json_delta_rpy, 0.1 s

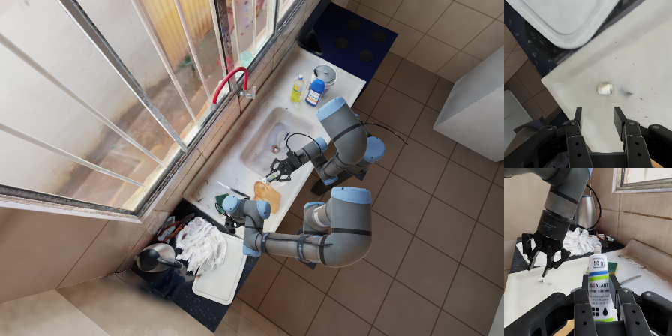R 352 111 265, 41 88 -23, 91 -42 0, 26. L 281 348 160, -45 6 -89, 75 -52 -41, 41. Camera 268 392 1474, 15 -22 -96, -84 -55 0

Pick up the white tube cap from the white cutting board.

{"right": {"grip": 0.00}, "left": {"position": {"x": 3.2, "y": -0.9, "z": 0.1}, "rotation": {"roll": 7.1, "pitch": 1.1, "yaw": 7.6}}}
